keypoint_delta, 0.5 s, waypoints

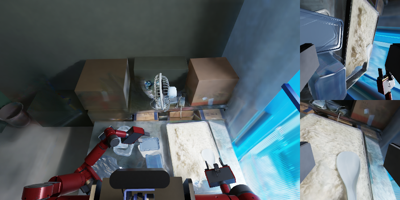R 406 1057 345, 0 39 92, 95 -30 13, 78. L -45 1045 513, 74 64 19, 62 -77 16, 78. Camera 1274, 0 77 63, 100 0 0

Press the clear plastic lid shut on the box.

done
